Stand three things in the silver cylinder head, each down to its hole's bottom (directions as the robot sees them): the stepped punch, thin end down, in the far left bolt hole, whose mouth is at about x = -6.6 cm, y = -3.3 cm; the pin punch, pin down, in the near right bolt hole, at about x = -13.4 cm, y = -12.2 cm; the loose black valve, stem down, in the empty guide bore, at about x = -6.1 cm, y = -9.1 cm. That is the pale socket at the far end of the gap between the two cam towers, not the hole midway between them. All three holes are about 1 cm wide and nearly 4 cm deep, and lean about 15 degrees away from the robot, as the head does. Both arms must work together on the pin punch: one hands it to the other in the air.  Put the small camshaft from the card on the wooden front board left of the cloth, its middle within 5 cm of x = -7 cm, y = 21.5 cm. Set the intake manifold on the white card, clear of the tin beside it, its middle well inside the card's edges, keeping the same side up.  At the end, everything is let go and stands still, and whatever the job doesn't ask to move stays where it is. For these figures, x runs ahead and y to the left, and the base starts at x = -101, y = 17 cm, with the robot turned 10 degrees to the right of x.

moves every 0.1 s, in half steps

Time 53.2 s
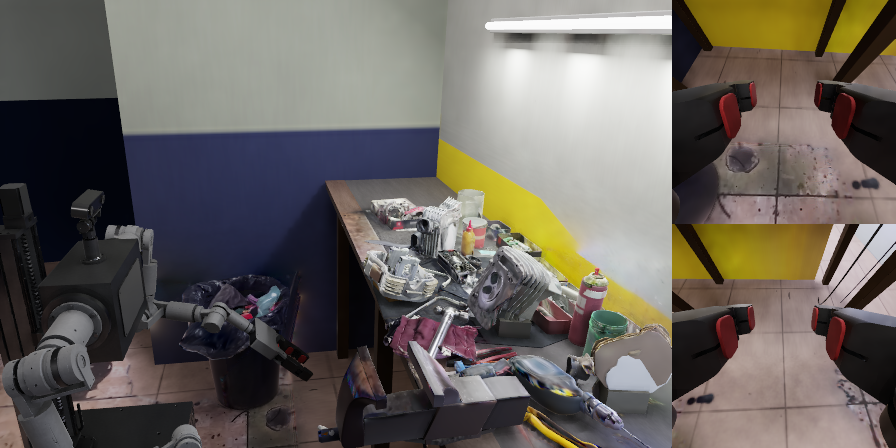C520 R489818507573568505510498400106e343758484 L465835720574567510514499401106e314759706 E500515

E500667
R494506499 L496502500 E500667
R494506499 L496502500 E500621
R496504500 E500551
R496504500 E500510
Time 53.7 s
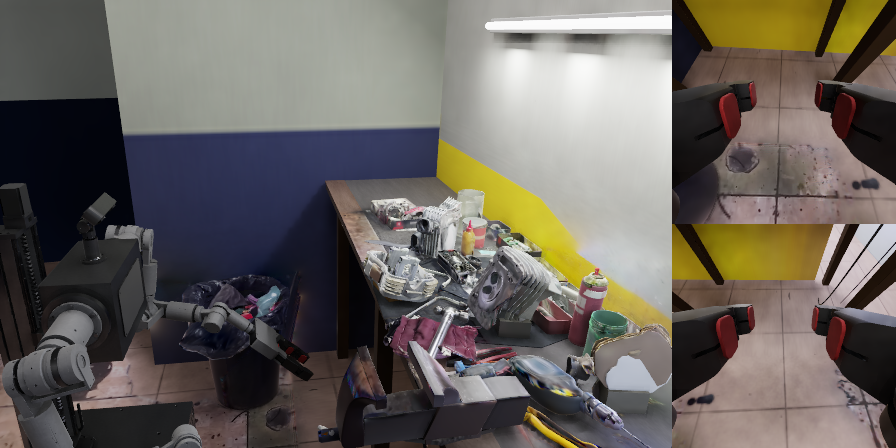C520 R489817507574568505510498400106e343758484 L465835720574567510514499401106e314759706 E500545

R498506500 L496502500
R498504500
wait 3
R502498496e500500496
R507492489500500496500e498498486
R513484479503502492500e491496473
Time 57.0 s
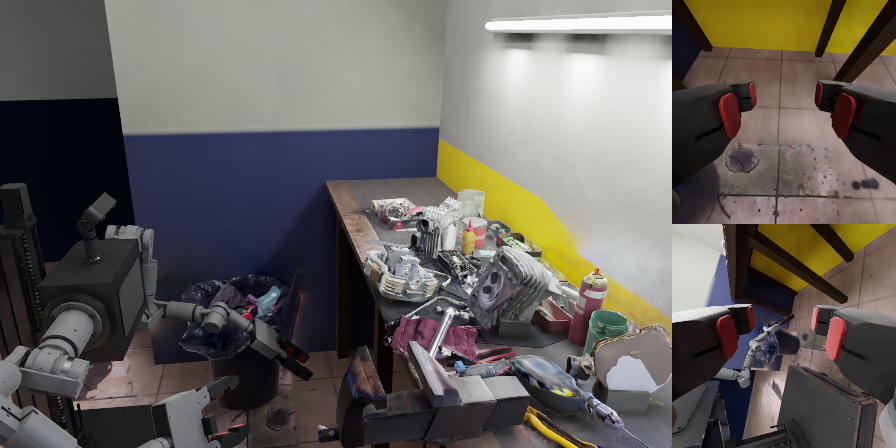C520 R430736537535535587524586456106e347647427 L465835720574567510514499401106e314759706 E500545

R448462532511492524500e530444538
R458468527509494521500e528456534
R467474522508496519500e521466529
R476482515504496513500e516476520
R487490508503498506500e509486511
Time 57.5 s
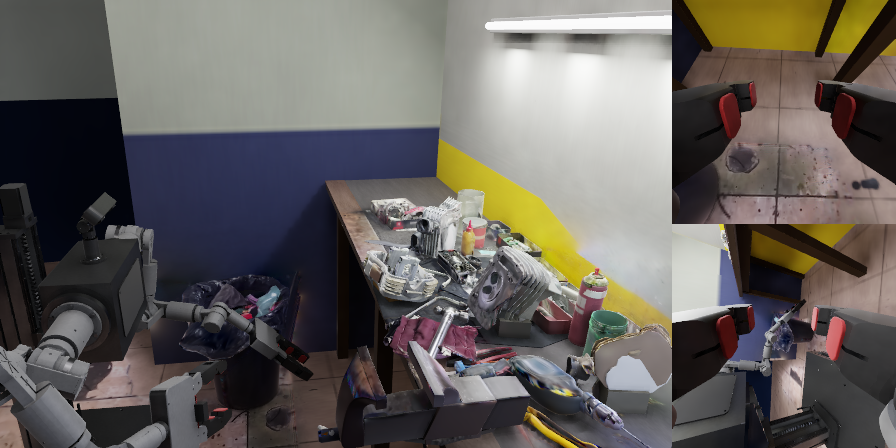C520 R419728544524533591510593464106e353636435 L465835720574567510514499401106e314759706 E500545

R496496503e501494504
hold
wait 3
L501498504e500500504
L506492513504504499500e498498514
L511482522511508495500e495496528
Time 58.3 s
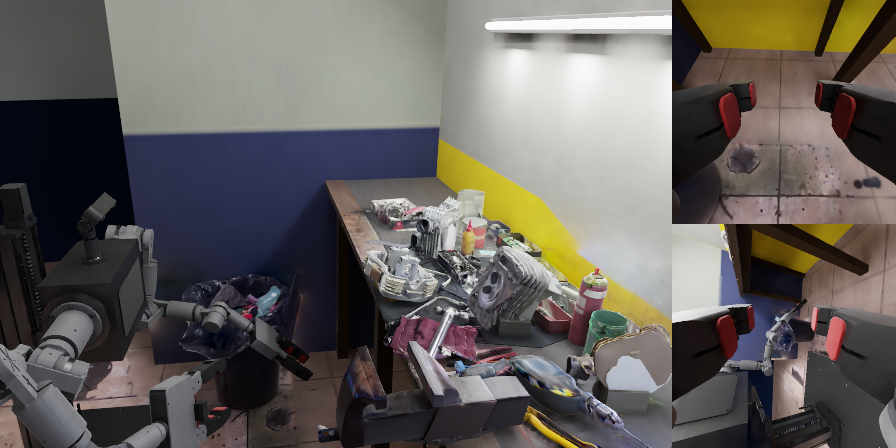C520 R418728544524533592509593464106e353636435 L466834721574566510512502401106e314759708 E500545

L516472532515512492500e491494541
L523462543519516490500e489490555
L523456545524520489500e490484567
L525446545528524487500e489478577
L525440541530528488500e490470583
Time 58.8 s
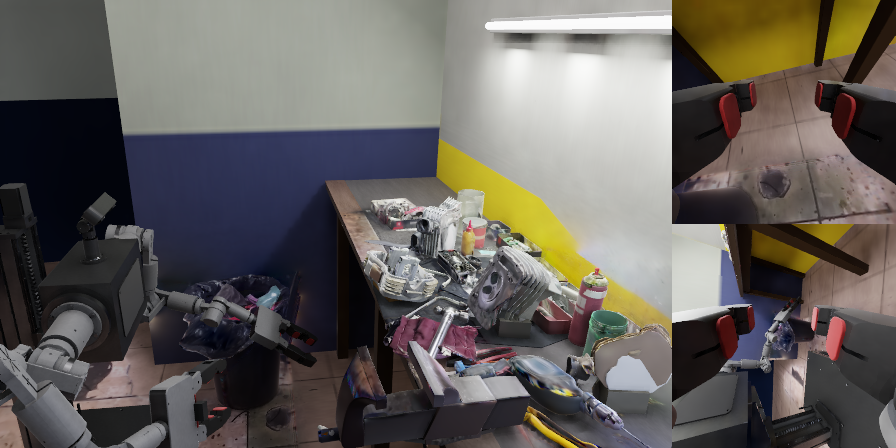C520 R418728544524533592509593464106e353636435 L472821733583556509496522403106e311754725 E500545

L524434535532532488500e491460590
L521430525534534488500e492450596
L516428514536538488500e496440598
L510430503537542490500e498428598
L501434490537544492500e501418595
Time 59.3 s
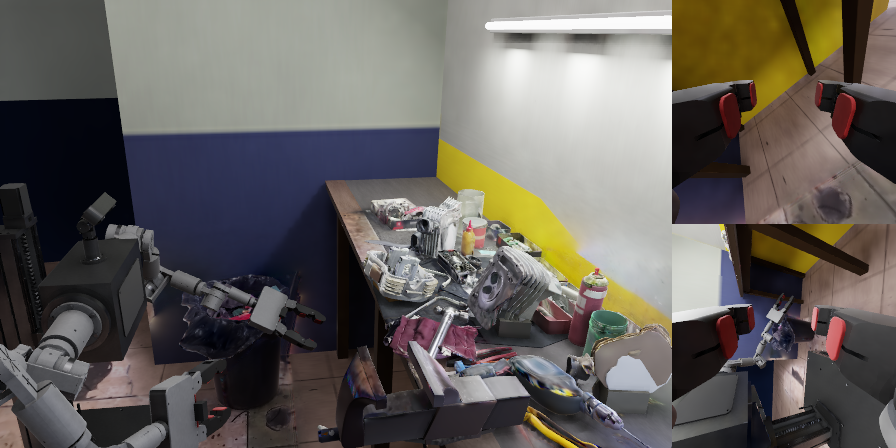C520 R418728544524533592509593465106e353636435 L477802737589546495468554422106e310738750 E500545

L491440479537548492500e505406589
L480448469535550494500e508396584
L467456460534550498500e515388574
L453466454536552500500e519382563
L441476453534552504500e526374554
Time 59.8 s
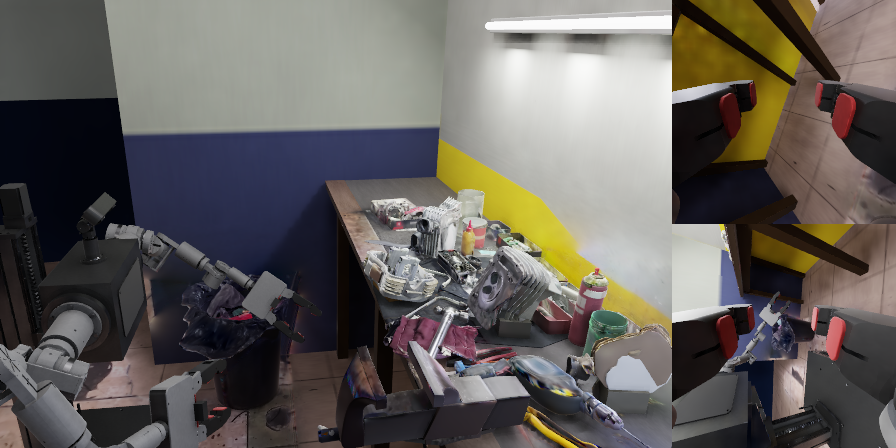C520 R418728544524533592509593465106e353636435 L468790726581549469442574466106e313710769 E500545

L431482455530550506500e529372540
L420490458529550508500e531374526
L412494461527548511500e535376514
L405496466525546511500e538378503
L400498474523544513500e539384493
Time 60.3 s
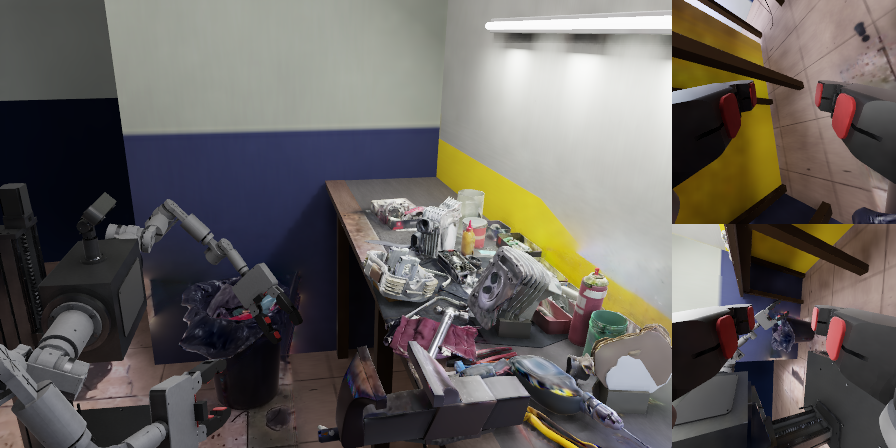C520 R418728544524533592509593465106e353636435 L445788715558566452431571515106e323676774 E500545

L403494482520540515500e536396482
L399498484518538516500e539404475
L402498490516534516500e538412470
L412494495514530516500e536422466
L420492498512528516500e534432466
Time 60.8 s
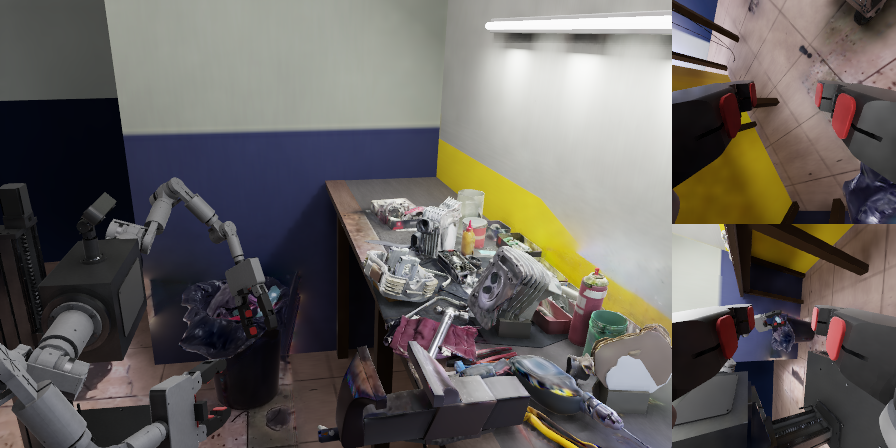C520 R418728544524533592509593465106e353636435 L419787712531580448432556547106e332653768 E500545

L430490499510524513500e528442465
L439490501509518511500e522452470
L453492502507514509500e517462474
L466494502503510506500e514476482
L482496502502504502500e507486489
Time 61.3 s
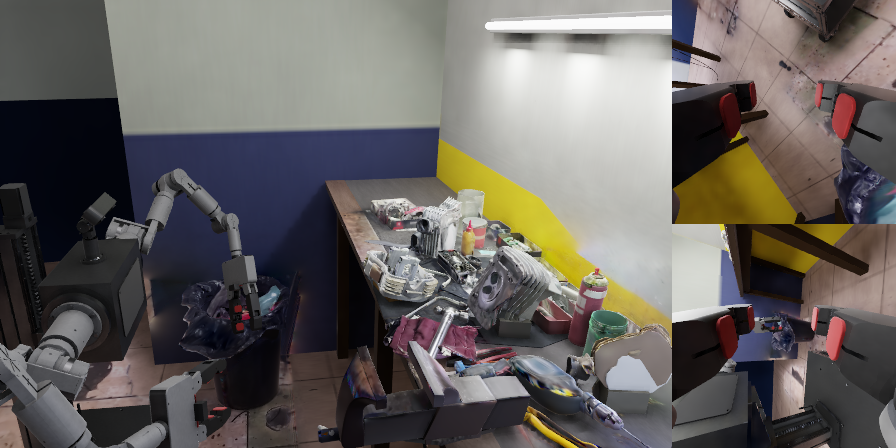C520 R418728544524533592509593465106e353636435 L406785712517585450436548560106e337642761 E500545

L494500499e502494496
hold
hold
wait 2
R493474509492492485500 L502472482504508497500
R486448518485484472500 L503444462511518493500
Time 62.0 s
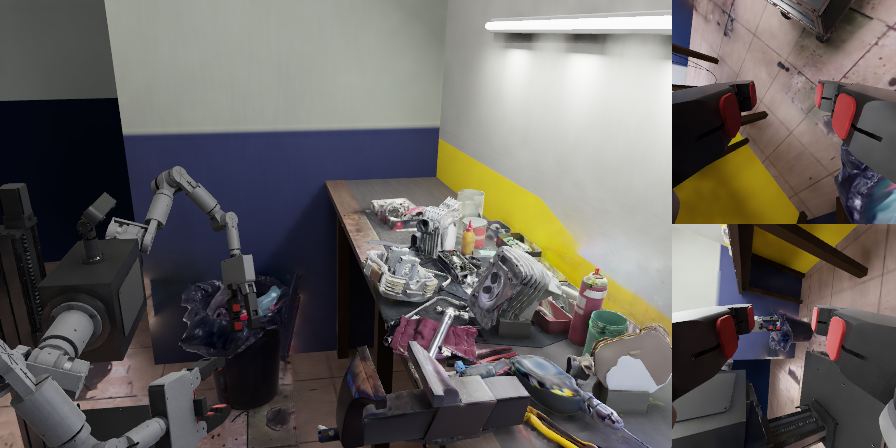C520 R418724545523534591517591462106e350632438 L405781710516586452439547564106e337637757 E500545

R478422528481476457500 L507414444516526488500
R472408535476472447500 L508396433518530486500
R472404535475470444500 L509390429518530484500
R472404535474470446500 L509392431518530484500
R472406535474472448500 L509392431518532484500
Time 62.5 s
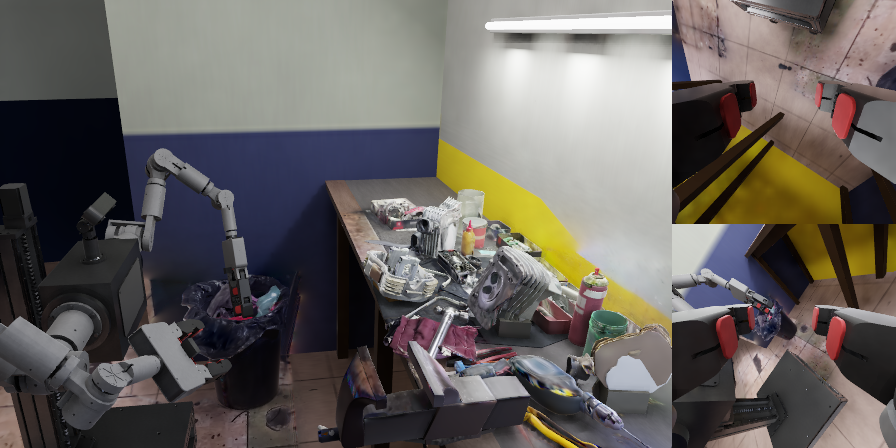C520 R410700554518544588565562456106e332618450 L408754692516591462466541584106e331617738 E500545

R472408533474472448500e420478541 L507392428518532484500
R472410533476472447500e427488533 L507392426520530484500
R472410533476472447500 L507392426520530486500
R474416531478474453500 L505392428518532486500e472476436
R476424527479476457500 L505392426518532484500e473482442
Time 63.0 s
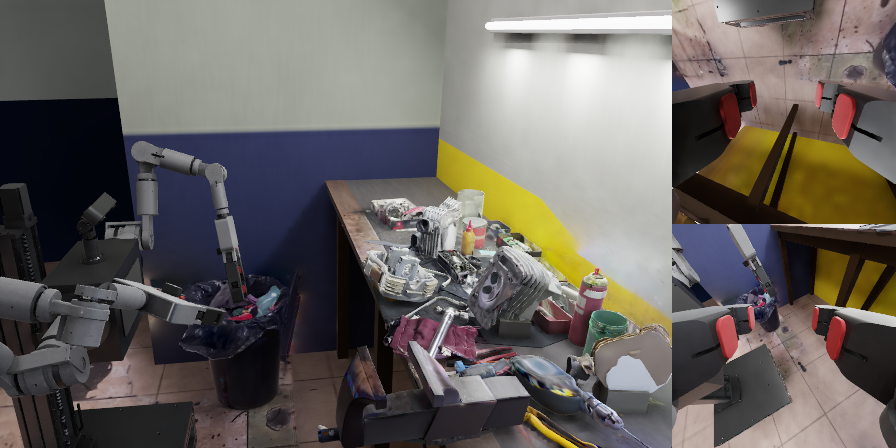C520 R403676563520554582593515468106e315613461 L410724672520594473498528596106e322606717 E500545

R483446520484482468500 L505392426518530484500
R488464515491488479500 L505394426518530486500
R493484507495496491500 L505394426518532486500
L505394426518532484500
L504404434518528486500
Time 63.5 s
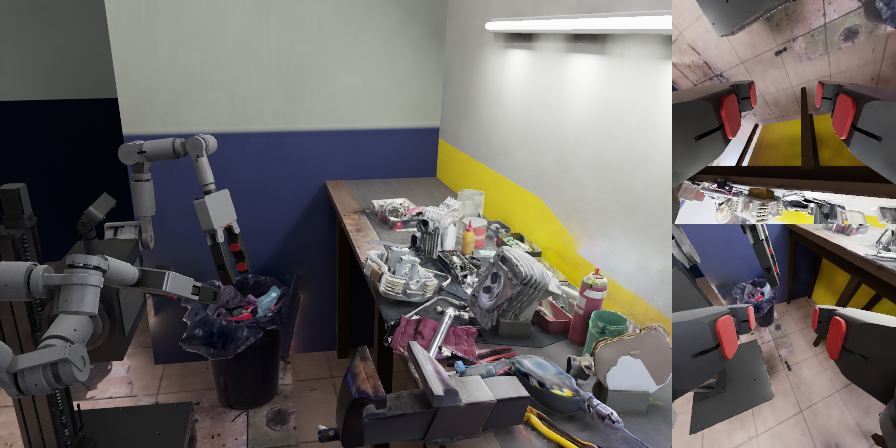C520 R401670565521557579597500474106e311613465 L412695652527595482529509595106e319603699 E500545

L503412440516526488500
L501436456511520491500
L500460470509512495500
L500480484504506499500
L499496496
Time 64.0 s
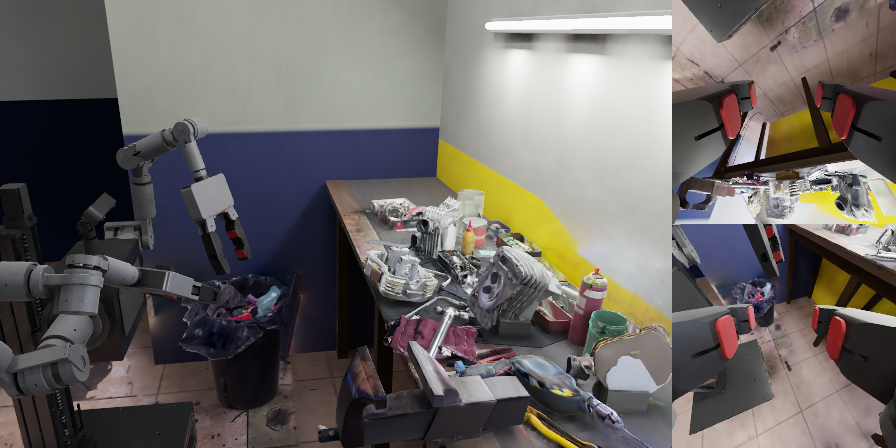C520 R401670565521557579597500474106e311613465 L413682643531594486541500591106e322604689 E500545

hold
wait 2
R500486500e502486498 L502486500e498486500
R500472500e502472498 L500472500e498472500
R500464500e502464500 L500466500e498466502
R500466500e502464500 L500466500e500466502
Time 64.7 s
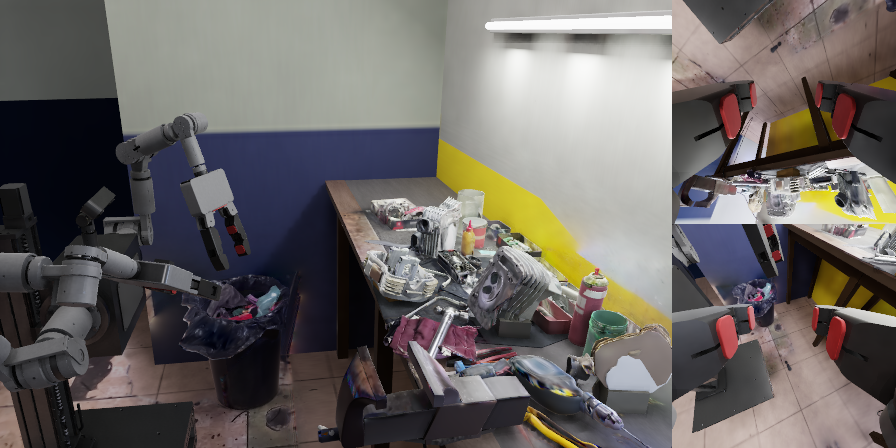C520 R401666565521557579597500474106e311608465 L413678643530594486541500591106e322599689 E500545

R500466500e502466500 L500466500e500466500
R500464500e502466500 L500464500e498466500
R500464502e502464500 L500464500e498466500
R500464500e502464500 L500466500e498464502
R500466500e502464500 L500466500e500466502
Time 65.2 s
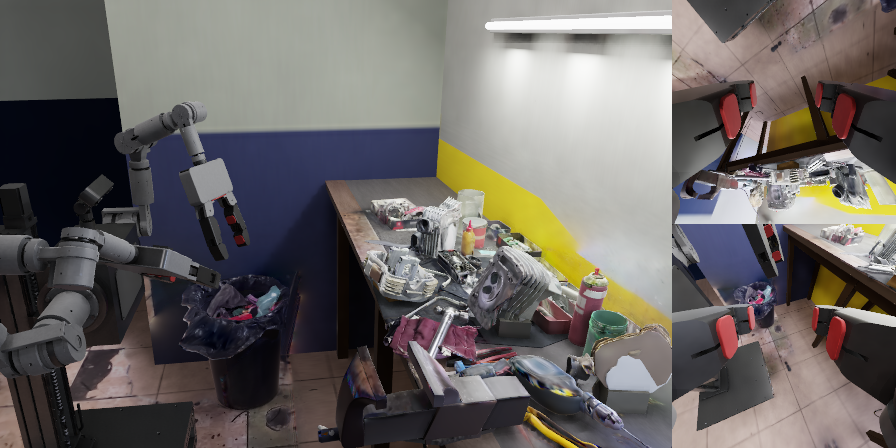C520 R401656565521557579597500474106e311599465 L413668643530594486541500591106e322590689 E500545

R500466500e502466500 L500464500e500466502
R500466500e502466500 L500464500e498466500
R500464500e502464500 L500466500e498466500
R500464500e502464500 L500466500e498466502
R500466502e502464500 L500464500e498466502
